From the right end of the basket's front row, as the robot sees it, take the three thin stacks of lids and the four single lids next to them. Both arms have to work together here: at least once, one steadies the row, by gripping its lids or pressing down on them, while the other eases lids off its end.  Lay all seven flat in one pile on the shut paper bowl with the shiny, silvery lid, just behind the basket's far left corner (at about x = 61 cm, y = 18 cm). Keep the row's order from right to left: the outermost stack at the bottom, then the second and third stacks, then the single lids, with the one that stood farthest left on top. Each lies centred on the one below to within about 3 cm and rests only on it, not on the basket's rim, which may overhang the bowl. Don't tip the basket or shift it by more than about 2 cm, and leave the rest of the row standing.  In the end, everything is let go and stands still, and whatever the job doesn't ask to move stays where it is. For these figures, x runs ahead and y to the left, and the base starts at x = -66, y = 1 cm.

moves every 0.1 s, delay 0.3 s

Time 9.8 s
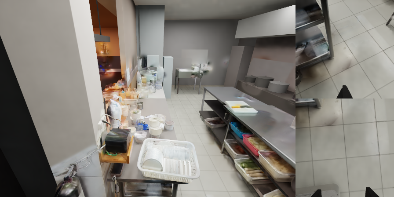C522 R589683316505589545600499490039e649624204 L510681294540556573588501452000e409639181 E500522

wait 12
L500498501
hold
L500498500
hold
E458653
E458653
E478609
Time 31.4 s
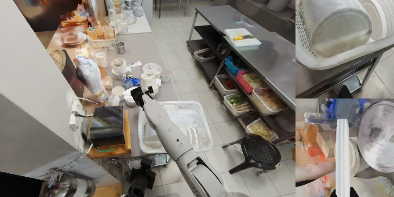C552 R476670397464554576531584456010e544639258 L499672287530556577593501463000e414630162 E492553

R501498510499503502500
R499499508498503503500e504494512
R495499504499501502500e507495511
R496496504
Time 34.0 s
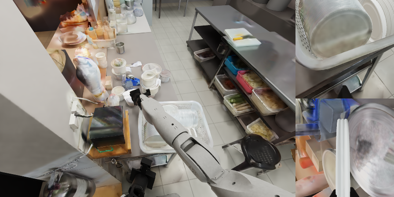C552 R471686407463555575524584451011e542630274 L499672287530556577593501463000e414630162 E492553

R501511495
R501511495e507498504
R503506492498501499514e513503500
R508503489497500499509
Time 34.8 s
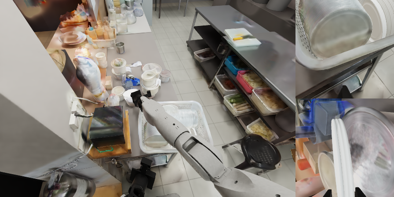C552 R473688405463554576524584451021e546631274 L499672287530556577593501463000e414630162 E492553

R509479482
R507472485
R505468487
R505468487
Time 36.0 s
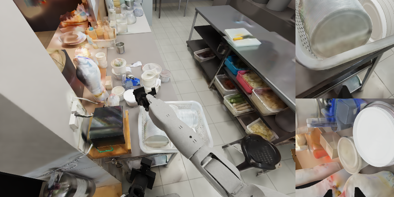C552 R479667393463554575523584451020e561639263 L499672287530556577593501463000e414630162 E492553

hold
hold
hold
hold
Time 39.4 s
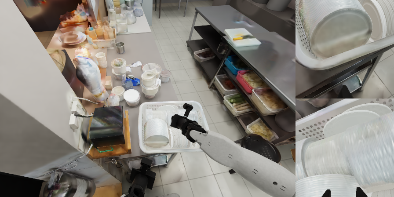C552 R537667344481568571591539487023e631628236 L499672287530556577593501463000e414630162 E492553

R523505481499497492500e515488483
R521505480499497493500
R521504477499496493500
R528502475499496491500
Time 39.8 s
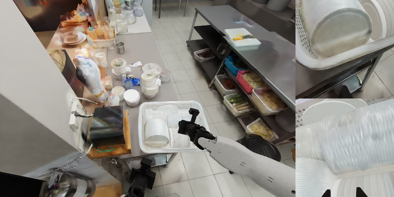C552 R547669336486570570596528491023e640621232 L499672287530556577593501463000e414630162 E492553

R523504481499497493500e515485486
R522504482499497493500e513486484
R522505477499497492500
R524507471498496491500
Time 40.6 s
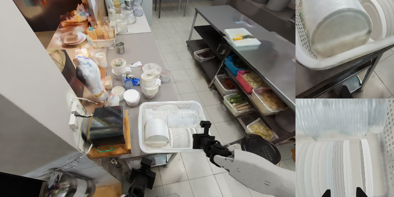C552 R565673319495574567600507499023e653609222 L499672287530556577593501463000e414630162 E492553

R508515495497499498500
R500513498497499500500
R498511504497499500500
R498512506497500500500e489513495
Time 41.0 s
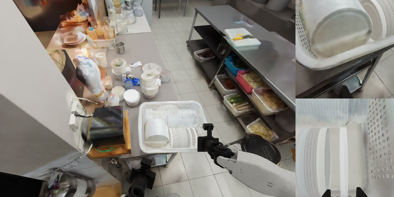C552 R571679318500577563600500501023e654607220 L499672287530556577593501463000e414630162 E492553

R498507508498500501500e488513494
R497506505
R497508501498500501500
R499508501497500500500
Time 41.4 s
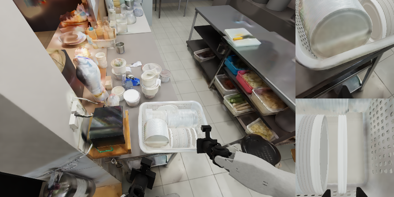C552 R571684318500580560600499502023e652610219 L499672287530556577593501463000e414630162 E492553

R499506504
R497504505e490510494
R497501504e491508494
R497499501
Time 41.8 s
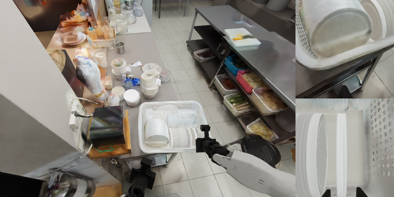C552 R572687319500581558600499502023e649613218 L499672287530556577593501463000e414630162 E492553

R497501497
hold
hold
hold
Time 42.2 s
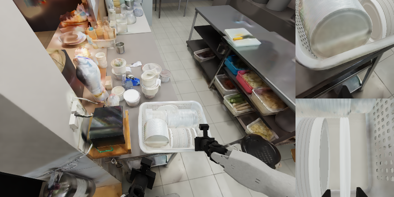C552 R571688320500581558600499502023e647616217 L499672287530556577593501463000e414630162 E492553

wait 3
R500504503499500500500
R501508506
R502509507
R500504507
R499502506e492507495
R499503506e490509493
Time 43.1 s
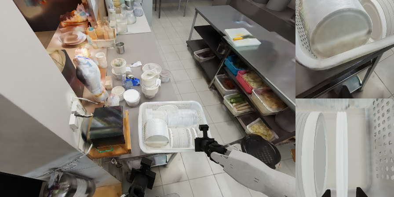C552 R572691320499582557600499502023e646616217 L499672287530556577593501463000e414630162 E492553

R498504505
R498507501
R500506503
R500502504
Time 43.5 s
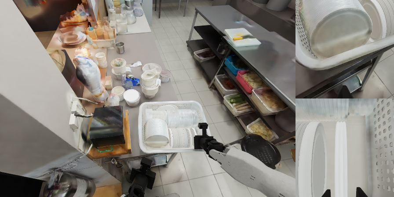C552 R571692324499582558600500502023e644619216 L499672287530556577593501463000e414630162 E492553

R499499503e494505495
R499497503e494504495
R498498501500500501484
R498500497499499500484
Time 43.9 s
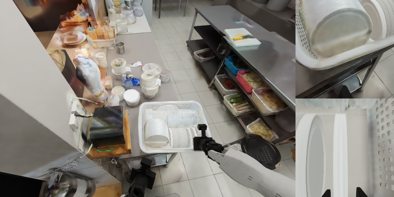C552 R572695323499583556600500502023e642620216 L499672287530556577593501463000e414630162 E492553

R500500498500499500494
hold
hold
hold
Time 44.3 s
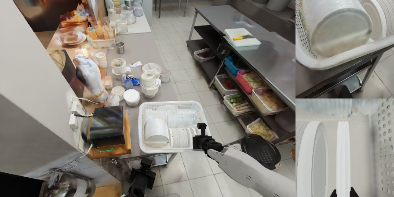C552 R571694325499582557600500502010e641621215 L499672287530556577593501463000e414630162 E492553

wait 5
R500484500
R500469500
R501450502505501500500
R503437507510501499500e506492485
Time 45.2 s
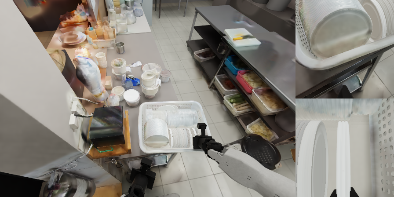C552 R571694324498582557600501503010e642621215 L499672287530556577593501463000e414630162 E492553

R500435506511501500500e501497481
R494440503511501502500
R475453511508503508500
R467460526506505511500e458536502
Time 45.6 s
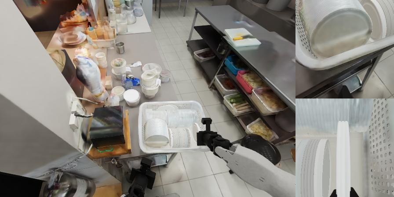C552 R572675326499578563600500502010e644618213 L499672287530556577593501463000e414630162 E492553

R465471535505506512500e445546506
R464479534504506512500e441544508
R463485533502506513500e440540511
R472488527502505510500e451530509
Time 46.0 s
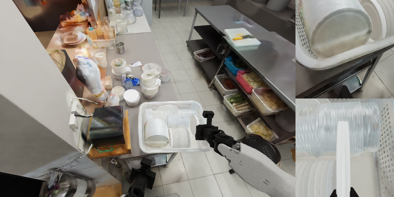C552 R563660329494572569600509500010e638623210 L499672287530556577593501463000e414630162 E492553

R472488527502505510500e453526511
R472488528502505510500
R471487529502505510500
R479488522502504507500e461515510
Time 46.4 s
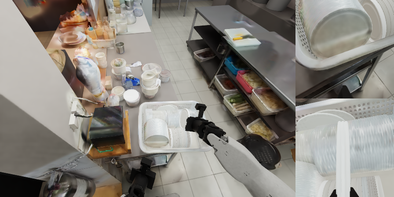C552 R552658337488571570597522495010e620636212 L499672287530556577593501463000e414630162 E492553

R479490522502504507500e457515507
R475492524502505509500
R468493527501504511500
R479489522502503508500e461508511
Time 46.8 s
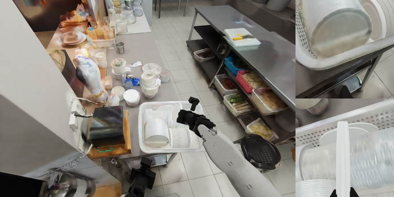C552 R542655346483568571594533490010e605643217 L499672287530556577593501463000e414630162 E492553

R480489523502504507500e457507509
R476492524501505508500
R467495526501504511500
R477491522502503508500e462502511
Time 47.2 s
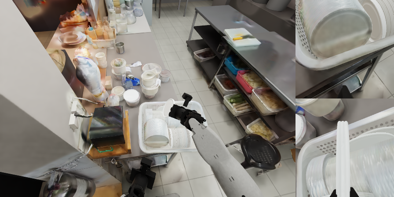C552 R533655353479565573589544487010e591648221 L499672287530556577593501463000e414630162 E492553

R480492521501504507500e459501509
R476495524501505509500
R468496527501505511500
R478493521501504507500
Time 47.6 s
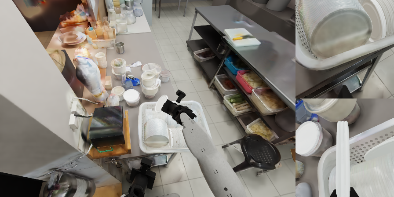C552 R523655361475563574583554483010e576649224 L499672287530556577593501463000e414630162 E492553

R479493521501503507500
R475495524502504509500
R472497528501505510500e473494520
R478495520501503507500
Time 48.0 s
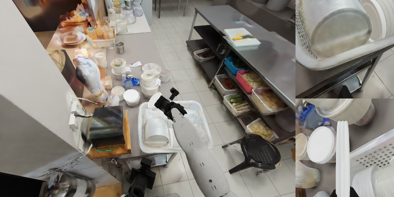C552 R513656368471560575575563479010e564649229 L499672287530556577593501463000e414630162 E492553

R477493520501503507500
R475495524501504509500
R472498528501505510500e487492526
R477494520501503507500e499494523
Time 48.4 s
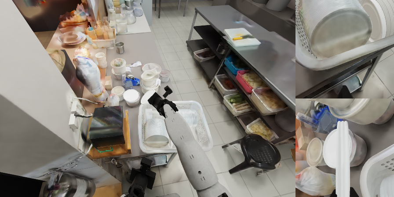C552 R503658375468556577566571476010e556648234 L499672287530556577593501463000e414630162 E492553

R481496521500503506500
R485501527499506508500
R478505530497507510500
R477497517498504508500e498492523
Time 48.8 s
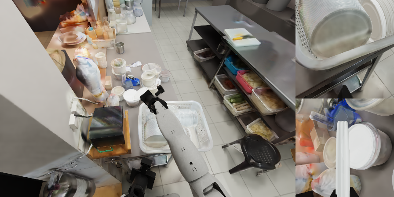C552 R491659382464552578556578474010e551646241 L499672287530556577593501463000e414630162 E492553

R478498515497504508500e502492524
R490505521496505507500
R499511525494508506500
R493502514496504505500
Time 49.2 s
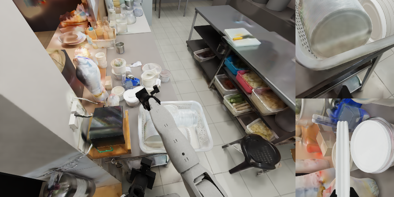C552 R482662388462551578544584467010e546643247 L499672287530556577593501463000e414630162 E492553

R484497508497502505500e504493518
R486498510497503505500e508493520
R498500515498503503500
R508499517499504502500
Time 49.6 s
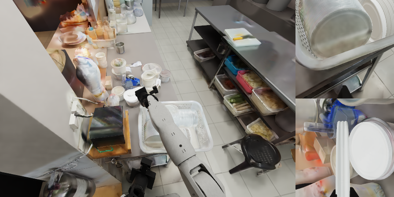C552 R480668394464554576534584457010e544641253 L499672287530556577593501463000e414630162 E492553

R500499510498503502500
R495499508498502502500e507494514
R493497508498502503500e509494516
R497495510500502502500
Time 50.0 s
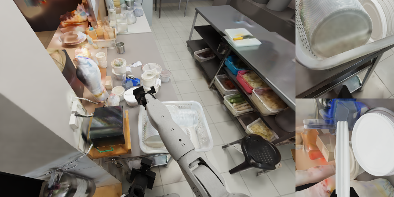C552 R478670397464555575529584453010e545639258 L499672287530556577593501463000e414630162 E492553

R507495513500504501500
R504495508
R501494505e506497507
R501493504e506497507
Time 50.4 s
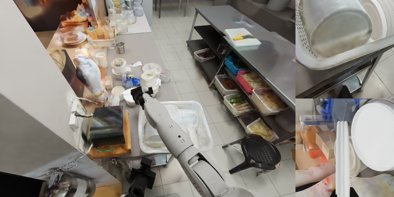C552 R475672398463555575524583450010e546638261 L499672287530556577593501463000e414630162 E492553

R502493505
R506493507
R504493506
R501494504
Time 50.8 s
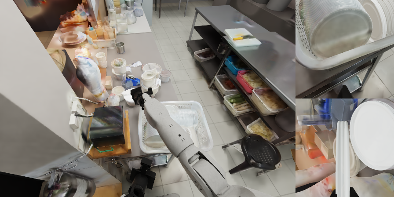C552 R474672398462556574523583449010e547637263 L499672287530556577593501463000e414630162 E492553

R500496502
R500498500
hold
hold
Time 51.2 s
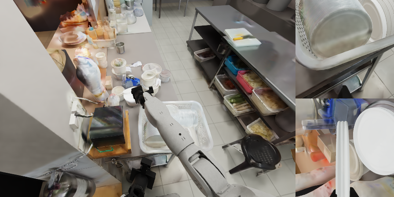C552 R475671399463555575523583450010e547637263 L499672287530556577593501463000e414630162 E492553

R496509508
R492518517
R489520519
R487516517e492483524
R488513511e496486520
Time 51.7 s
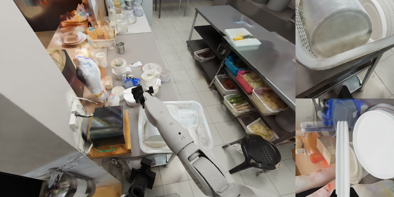C552 R476674402464556575524583450010e546636265 L499672287530556577593501463000e414630162 E492553

R494512509
R503515504
R503519496
R501518493
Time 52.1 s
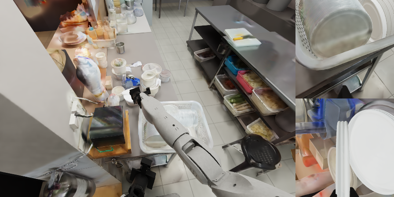C552 R471682407463555575524583450010e543631272 L499672287530556577593501463000e414630162 E492553

R501519493
R501519492e506499502
R502519492497499498500e507499504
R504513489496498498511
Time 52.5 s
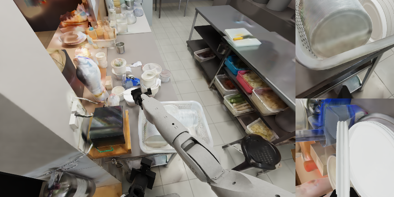C552 R473685409464552577523585453010e543630274 L499672287530556577593501463000e414630162 E492553

R508509486496500499511
R511499478498500500508
R511490473
R511483476
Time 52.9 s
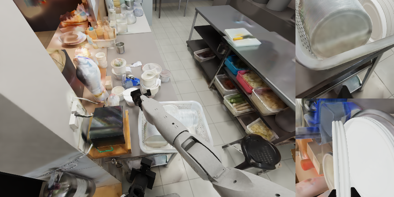C552 R472688407464554576524584452016e545630274 L499672287530556577593501463000e414630162 E492553

R511483479e526512484
R508476483e523508489
R507470487
R507466490
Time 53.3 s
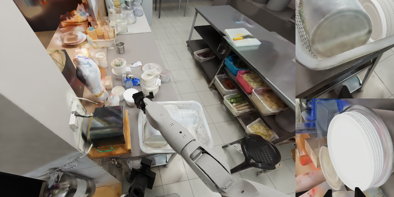C552 R476683398463555575524584451020e553637266 L499672287530556577593501463000e414630162 E492553

R505466489
R504481492
R503495496
R502503497
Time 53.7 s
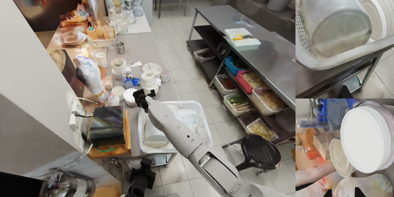C552 R478671393463555575524584451020e560639263 L499672287530556577593501463000e414630162 E492553

R501504497
R501502498
R500501498
hold
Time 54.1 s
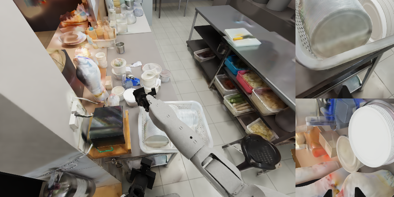C552 R479667392463554575524584451020e561640263 L499672287530556577593501463000e414630162 E492553

hold
hold
hold
hold
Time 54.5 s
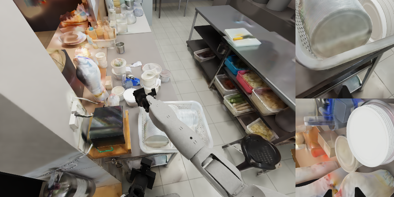C552 R479668392463555575524584451020e562640262 L499672287530556577593501463000e414630162 E492553

R506488498505497494523
R513477495509494489523
R520471494512492486513
R524472494512491486500
R529481488508492487500
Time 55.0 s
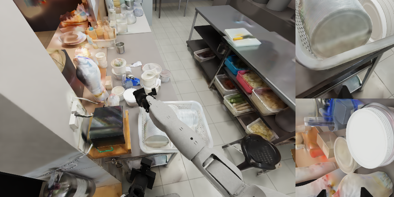C552 R480666391464554576529584454036e564640262 L499672287530556577593501463000e414630162 E492553

R532490482505493488500
R529495481504494490500e535500488
R528502478501494491500e532500485
R528506475499495492500
